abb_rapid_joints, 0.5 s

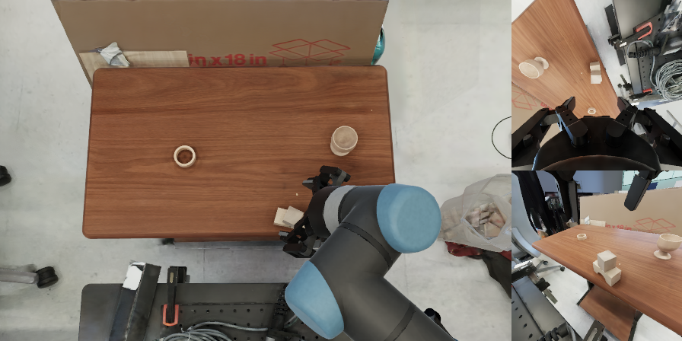R joints -220 -89 125 -119 -67 72, 452 -80 141, 16 38 -91, -92 40 0, 85. Camera 316 -23 972, 23 2 -97, 4 -100 -1
MoveAbsJ [-220.2,-88.6,124.7,-118.8,-66.9,72.0], vmax, fine, tool0;
g_MoveTo 84.8;

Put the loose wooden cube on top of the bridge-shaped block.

Stop;
